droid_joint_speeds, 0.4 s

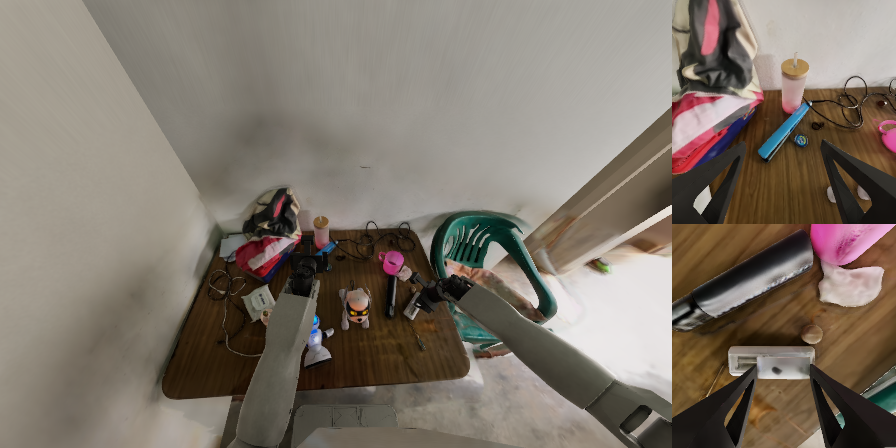R joints -10 -50 38 90 -16 -47 31, 501 -301 45, 22 23 -95, 73 -68 0, 62. L joints -4 4 -11 -107 12 43 -17, 604 149 220, 85 1 -53, 1 -100 0, 88. Torso joints -205. Base. Camera 158 58 865, 69 -1 -73, 0 -100 1

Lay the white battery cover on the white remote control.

[-0.01, 0.03, 0.01, -0.06, 0.00, 0.03, -0.01, 0.38, 0.00, 0.00, 0.00, 0.00, 0.00, 0.00, 0.00, 0.00, 0.000, 0.000, 0.000, 0.000]
